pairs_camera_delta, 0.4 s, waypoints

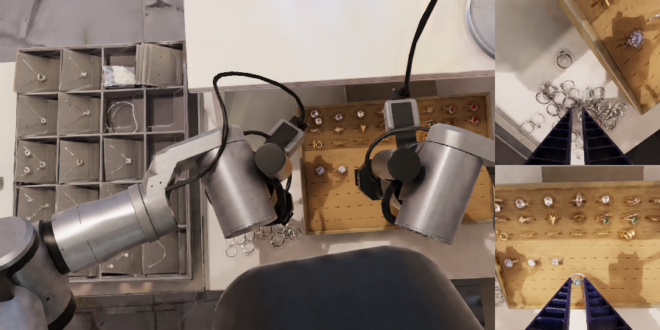R 212 18 1053, -2 -7 100, 100 -8 1, 18. L 23 52 1099, 18 9 98, 81 56 -20, 14. Camera 1113, 0 -22 -97

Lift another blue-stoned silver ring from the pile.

R: position x=+0 y=+0 z=+4 rotation rx=-0.1 ry=+0.1 rz=+0.1 grip=-6 | L: position x=+0 y=+0 z=+0 rotation rx=+0.1 ry=-0.1 rz=+0.0 grip=-1
